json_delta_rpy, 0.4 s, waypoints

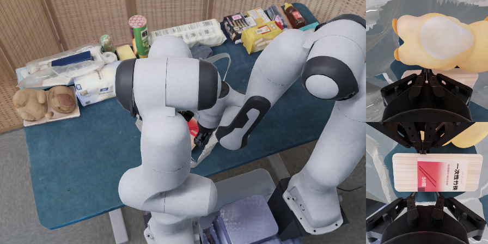R 284 53 46, 7 6 -100, 67 -74 0, 50. L 364 133 48, -13 -11 -99, 67 -74 0, 1. Camera -339 299 1254, 50 -13 -86, -26 -97 0

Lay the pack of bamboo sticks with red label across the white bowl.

{"right": {"position": {"x": 5.0, "y": -0.2, "z": 53.6}, "rotation": {"roll": 0.4, "pitch": -0.3, "yaw": 0.3}}, "left": {"position": {"x": 1.1, "y": -4.6, "z": 52.5}, "rotation": {"roll": -0.1, "pitch": 0.5, "yaw": 0.0}, "grip": 0.00}}
